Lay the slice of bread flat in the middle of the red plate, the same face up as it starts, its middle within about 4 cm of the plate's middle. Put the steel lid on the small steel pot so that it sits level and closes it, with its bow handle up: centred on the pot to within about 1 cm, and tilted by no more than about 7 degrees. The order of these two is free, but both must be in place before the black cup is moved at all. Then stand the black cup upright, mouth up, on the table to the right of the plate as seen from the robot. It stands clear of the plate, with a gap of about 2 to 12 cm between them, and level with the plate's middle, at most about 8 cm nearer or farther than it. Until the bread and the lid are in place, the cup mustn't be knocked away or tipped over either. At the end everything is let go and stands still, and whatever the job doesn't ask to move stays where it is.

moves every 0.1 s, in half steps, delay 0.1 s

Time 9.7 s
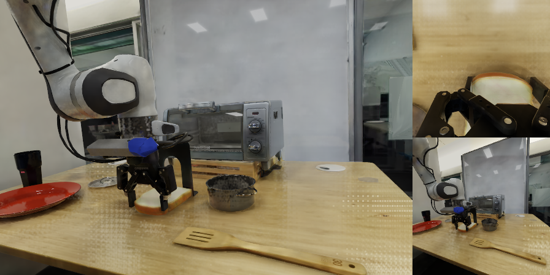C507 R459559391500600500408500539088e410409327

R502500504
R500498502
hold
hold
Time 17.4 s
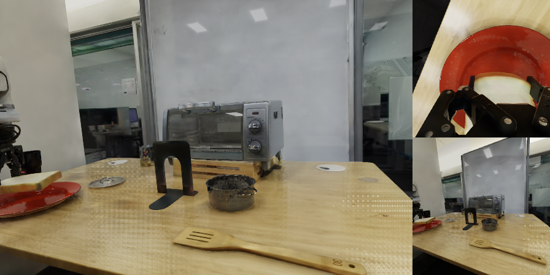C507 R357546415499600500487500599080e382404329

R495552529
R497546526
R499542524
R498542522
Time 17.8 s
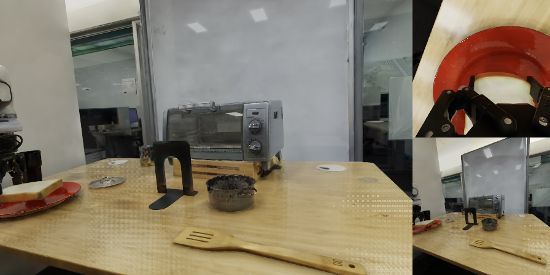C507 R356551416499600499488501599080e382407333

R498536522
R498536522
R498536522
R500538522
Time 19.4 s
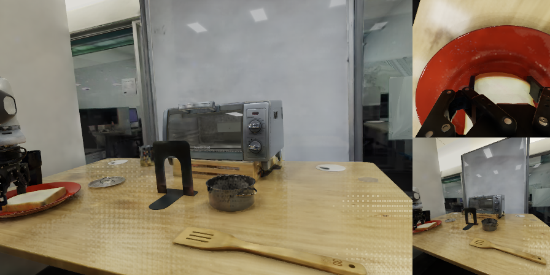C507 R356560419500600500489500599080e382412340

hold
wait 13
R502498498500500500514
R502498498500500500508
R502498498500500500509
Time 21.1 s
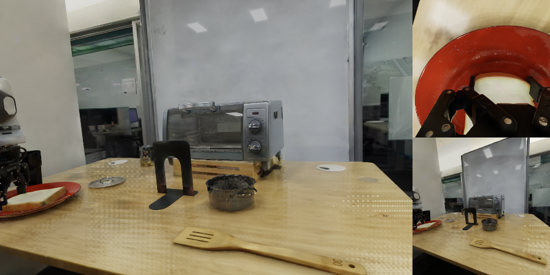C507 R356560419500600500489500599082e382412340

hold
R500496500
R500496502
R500496502
R500496500
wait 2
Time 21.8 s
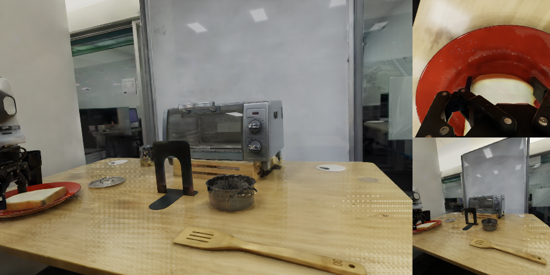C507 R356560419500600500489500599088e382412340

hold
R498502500500496500500
R496506498
R494506499500494500500
R492506499500492500500
R490506501500494500500
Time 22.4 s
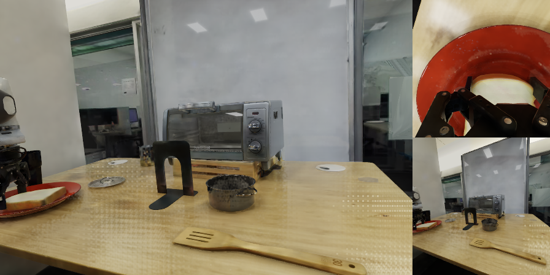C507 R356559419500600500489500599088e382412340

R486504502
R484496502
R482488502
R478474500
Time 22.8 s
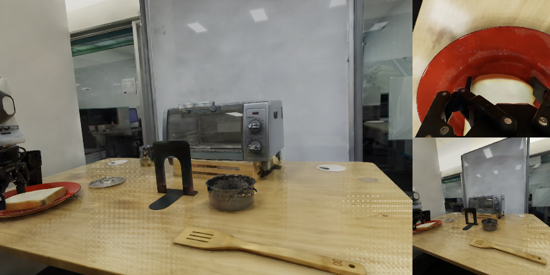C507 R356560418500600500488500599088e381412340

R476464501
R474452497
R473446491
R479460488
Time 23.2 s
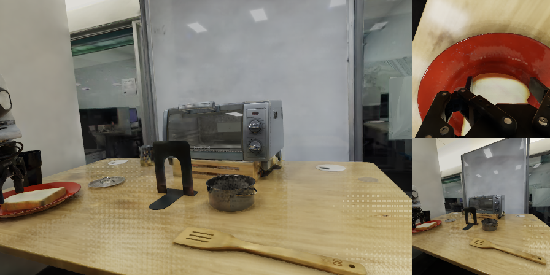C507 R353555420501600502486498599088e381410337

R483474488494500501500
R489490487494500503500
R489498487494500503500
R489500489494500503500
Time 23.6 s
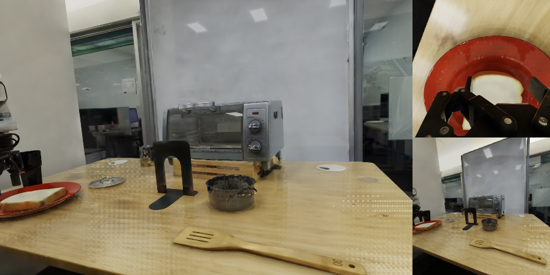C507 R352551420501600503486498599088e380408335

R489500491494500503500
R489498493
R492498497
R496498500
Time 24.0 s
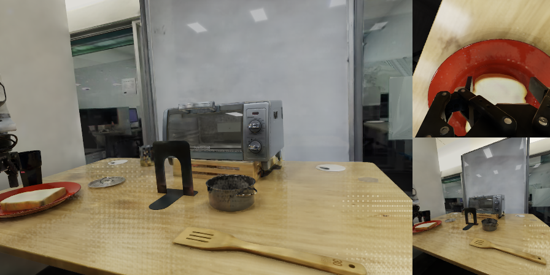C507 R351551418500600500486500599088e380408334

R498498504
R499498506
R498498504
R498500504
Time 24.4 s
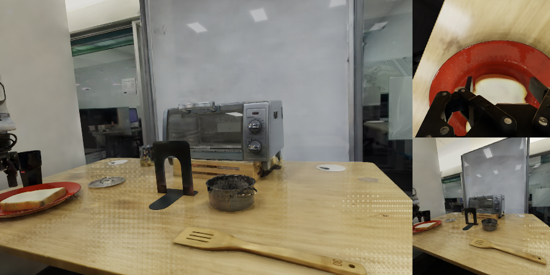C507 R351551418500600500486500599088e380408334

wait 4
R504486502500502500500
R507470505
R530460521500506500460
R552456535500508500460
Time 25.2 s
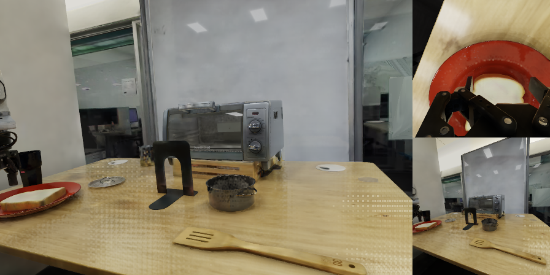C507 R351549419500600500487500599087e380408334

R563462539500508500460
R577472546500508500464
R582482549500508500473
R582488551500508500482
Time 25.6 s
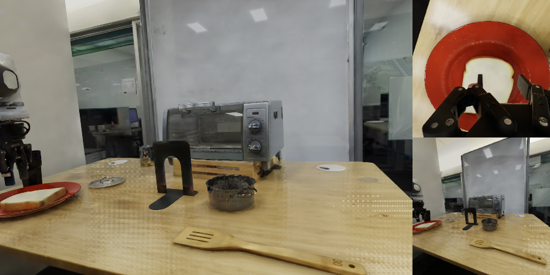C507 R359543425500600500491500600054e382407333

R583492555500508500491
R583498559500508500500
R581502561500508500500
R581504563498508502500
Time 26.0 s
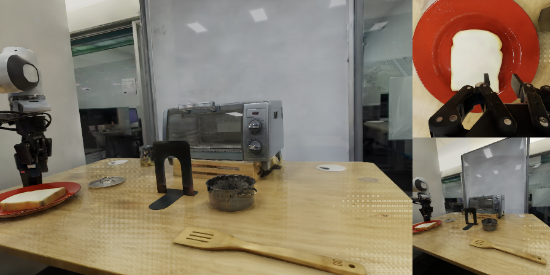C507 R371540432501600500495500600040e385408334

R582504565498510502500
R582504567498510502500
R584504567500510500500
R584504567500508500500
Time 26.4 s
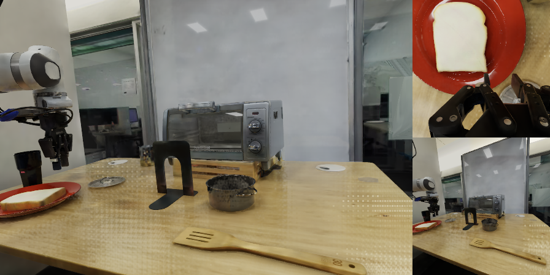C507 R383538440500600500499500600040e388411338

R584504567500508500500
R579504564500508502500
R571504559498508502500
R562506552498506502500
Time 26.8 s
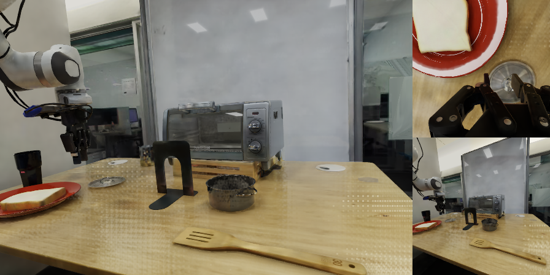C507 R394536448500600500503500600040e392414342

R551508545
R543510540500504500500
R531512529
R529512523
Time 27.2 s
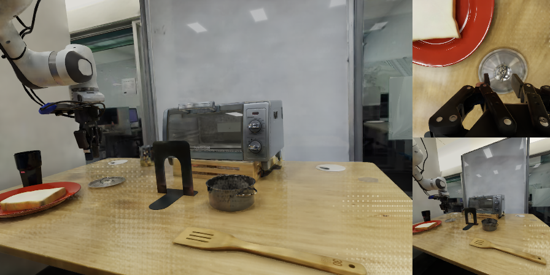C507 R401535453500600500505500600040e394418345

R528512519
R530510519500504500500
R530510519
R530510519
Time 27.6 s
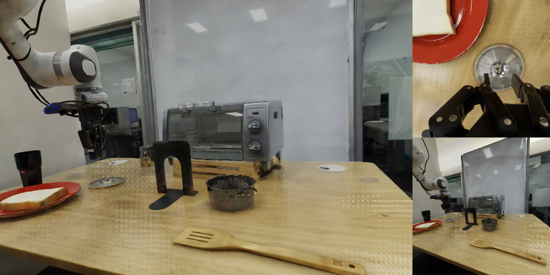C507 R403535455500600500506500600040e395419346

R530510519
R526510515
R522512514
R517512510
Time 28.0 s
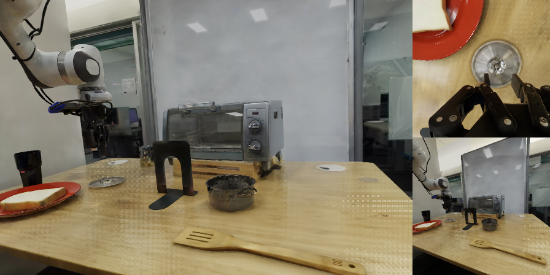C507 R405535456500600500507500600040e395420347

R515512508
R515512506
R515512506
R513510505
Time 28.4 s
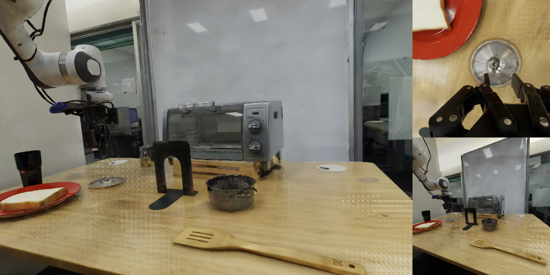C507 R406535457500600500507500600040e396421347

R508508503
R504504504
hold
hold
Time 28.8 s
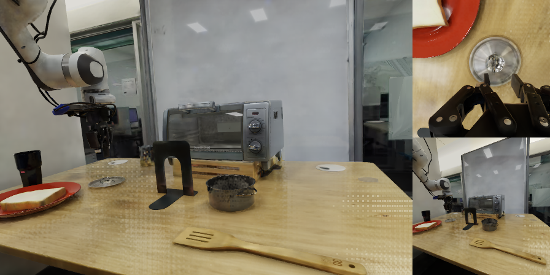C507 R407536457500600500508500600040e396422348

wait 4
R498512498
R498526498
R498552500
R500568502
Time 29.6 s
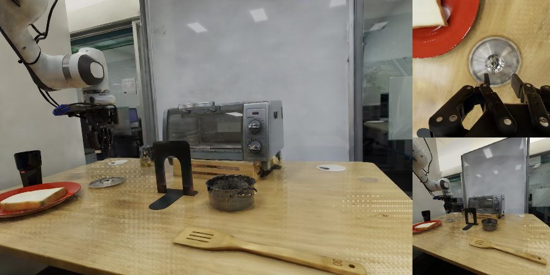C507 R407538457500600499508501600040e397423349

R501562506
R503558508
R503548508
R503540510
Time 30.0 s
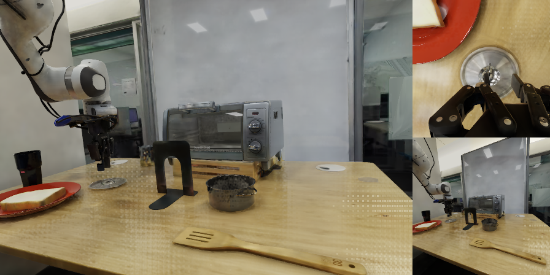C507 R407547457498600498508502600040e397426351

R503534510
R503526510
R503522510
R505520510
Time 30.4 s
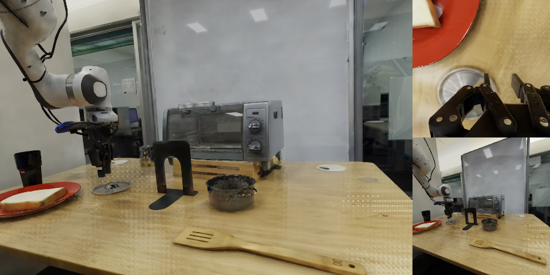C507 R406551457498600498508502600040e398429353

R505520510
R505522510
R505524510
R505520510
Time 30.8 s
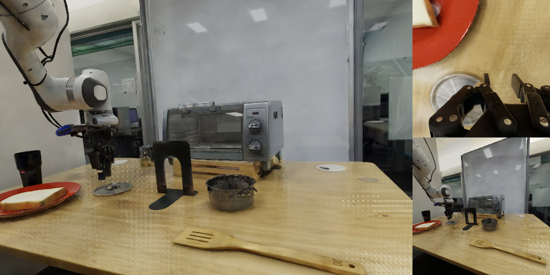C507 R406554457498600498508502600040e398430354

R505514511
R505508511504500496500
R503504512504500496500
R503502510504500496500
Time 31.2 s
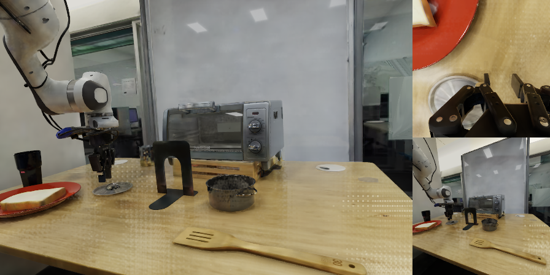C507 R406555457498600498508502600040e398431354

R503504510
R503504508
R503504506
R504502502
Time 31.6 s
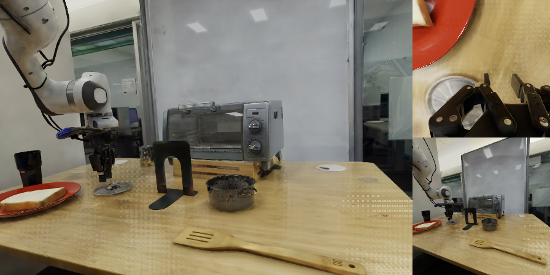C507 R407555458499600499507501600040e397431354

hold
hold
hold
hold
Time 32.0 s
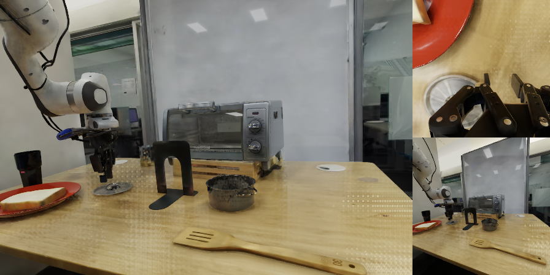C507 R407556458500600500507500600040e397431355

hold
R500486498
R500472498
R506444485
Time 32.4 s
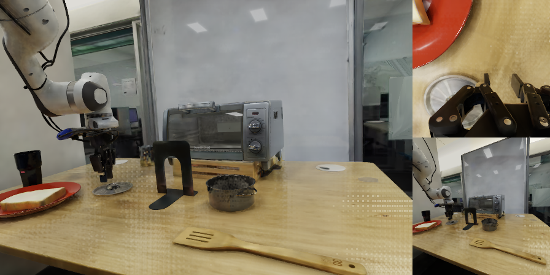C507 R407556458500600500508500600040e397431354

R515420468
R526414443
R535418416
R534432406
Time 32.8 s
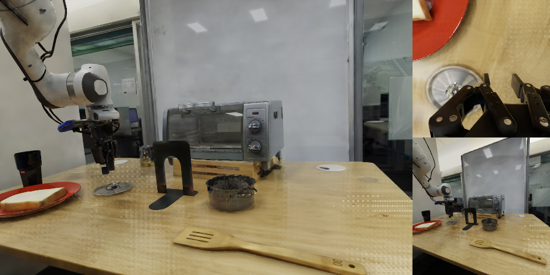C507 R409549459501600502509498600040e397428353

R529448402494496503500
R520458409494496505500
R513466420496496504500
R508470431497496506500
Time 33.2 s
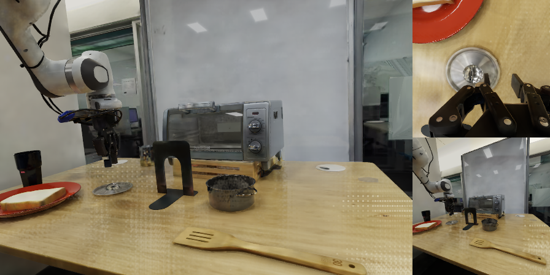C507 R416541451502600501510499599040e398420346

R506474441499496506500
R501480452499496506500
R499482458501496506500
R498484462501496506500
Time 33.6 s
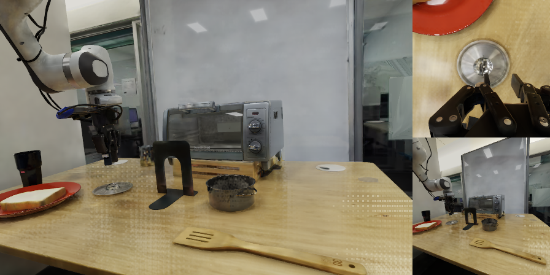C507 R418538444503600500510500599040e398415341

R500484462501496506500
R500482462501496506500
R502482462501496508500
R498484466501496508500
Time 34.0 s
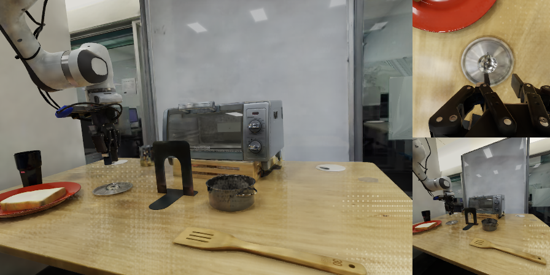C507 R419538442503600499510500599040e398414340

R497486472501496506500
R493488477501496506500
R492490479501496506500
R492492479501496506500
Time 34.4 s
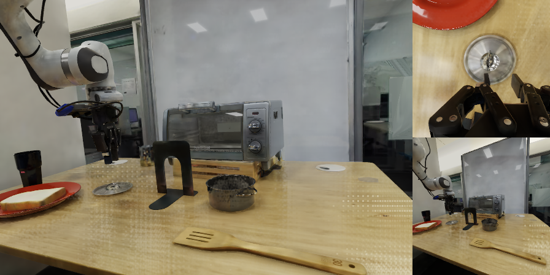C507 R420537441503600499510500599040e398413338

R492492479501496506500
R494490481501496506500
R496492486
R497494492
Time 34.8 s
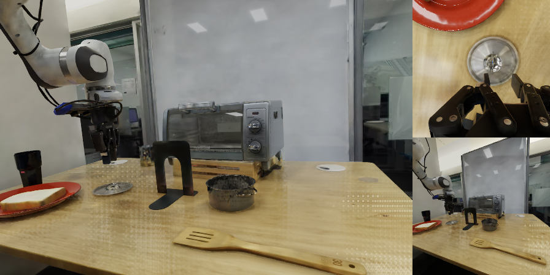C507 R420536439501600499509501600040e398412337

R496498498
R496502502
R496504504
R496504504
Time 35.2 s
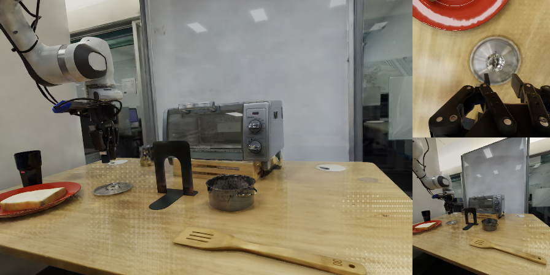C507 R420535438500600500508500600040e398411336

R498504504
R500504504
R500504504
R500504504
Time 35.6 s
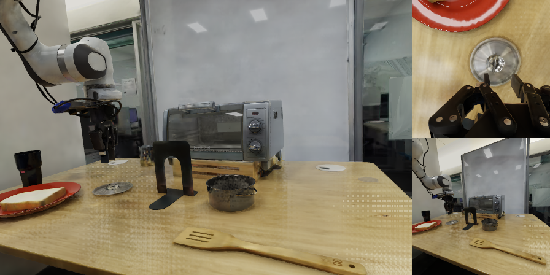C507 R419535438500600500508500600040e398411336

R500504504
R500504504
R500504504
R500504504
R500502504
R500500504
R502500504
R502498504
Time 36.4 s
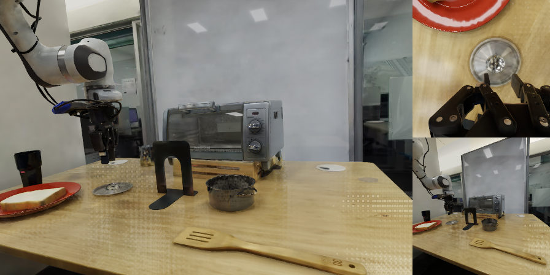C507 R419536438500600500508500600040e398411336

R502498504
hold
hold
hold
hold
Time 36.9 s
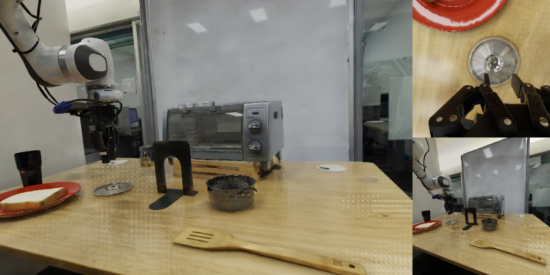C507 R419536438500600500508500600040e398411337

hold
R500514498
R500526500
R502552500
R502566504
R504560504
R504556504
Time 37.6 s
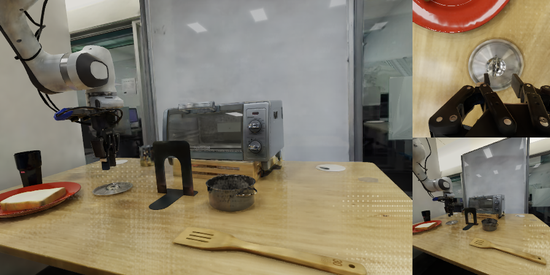C507 R419542438499600499508501600040e399414339

R506546503
R508538503
R511532505
R510522503
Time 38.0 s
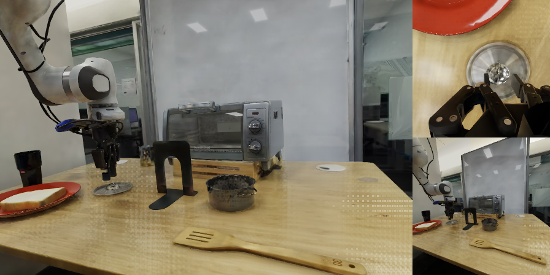C507 R418549438498600499508501600040e400417342

R510518503501500494500
R512516503501500494500
R512518503501500494500
R512520503501500494500
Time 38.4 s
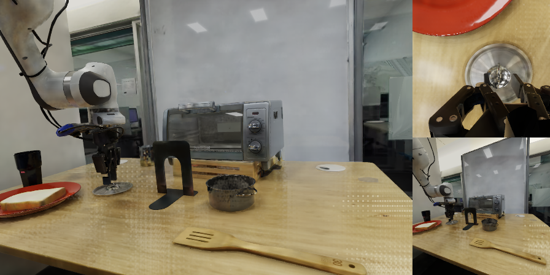C507 R418552438497600499508501600040e401418344

R510522503501500494500
R510516501501500494500
R510510501501500494500
R512504501501500494500
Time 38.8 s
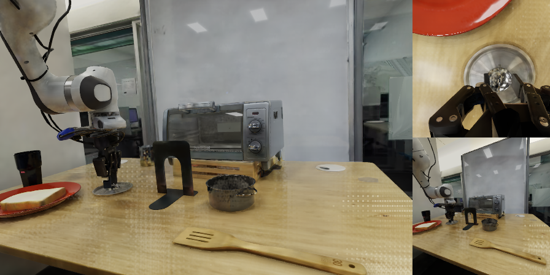C507 R418555438497600499508501600040e401420345

R512500503501498494500
R510500501501498494500
R508500501501498494500
R504500500
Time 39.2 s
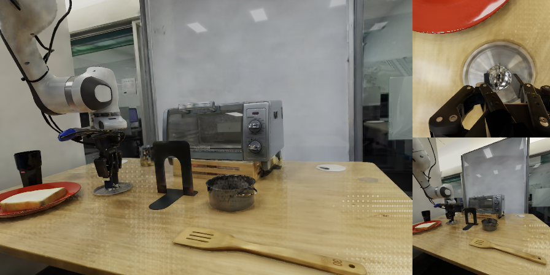C507 R419555439498600500508500600040e401420345

hold
hold
hold
R500500496
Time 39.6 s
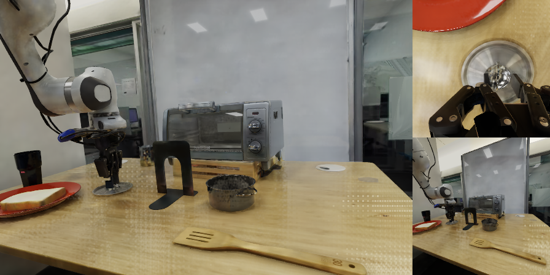C507 R420555439500600500508500600040e401420345

R502500496
R500500496
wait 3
R500498498500500500460
R500498498500500500460
R500498498500500500462
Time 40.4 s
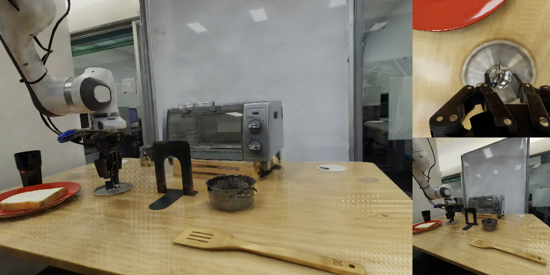C507 R420556439500600500508500600033e401420345

R500498500500500500472
R500498500500500500481
R500498500500500500490
hold
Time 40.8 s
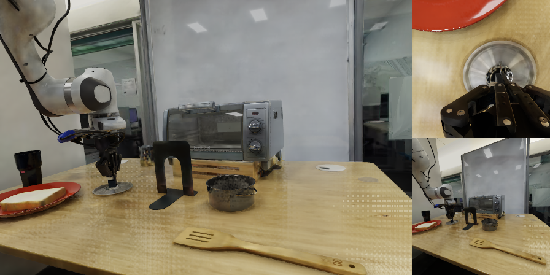C507 R420556439500600500508500600003e401420345

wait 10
R500480498
R502462498
R511422493
R520392484496496500497
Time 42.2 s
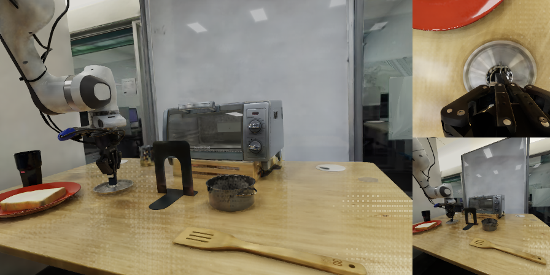C507 R420553439501600501508499600003e400418344

R537368472496490500497
R550358462496484502497
R560360457496480504497
R561364455497478506497
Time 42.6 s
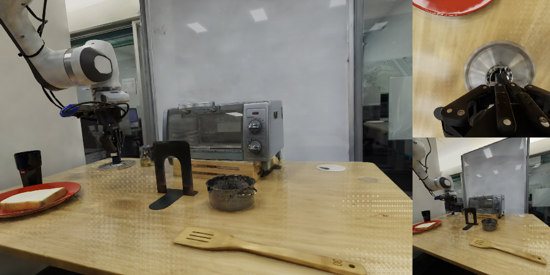C507 R427534438503600501505499600003e399411336

R569382450497476506497
R577396449497472508497
R579434453499472508497
R580466457499472510497
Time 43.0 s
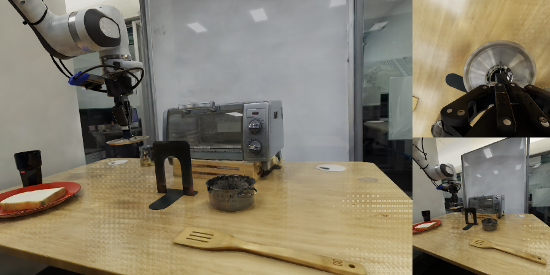C507 R440516430504600500495500600003e399405326

R576490461499472510497
R550502474497476510497
R550504476499476508497
R554504476499476508497
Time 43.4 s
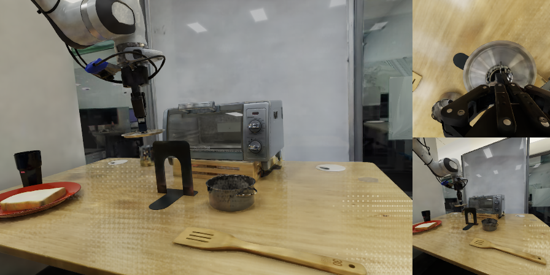C507 R453512424504600500484501599003e401403323

R567504472499474508497
R554504480499478508497
R558504482501478510497
R563504483501476510497
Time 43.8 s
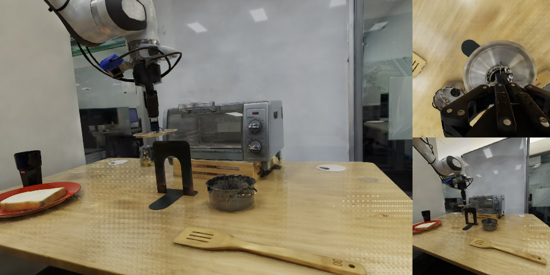C507 R462512418504600499474502597003e403403322

R574504480501474510497
R559506487501478508497
R563508487499478510497
R565510489499476510497
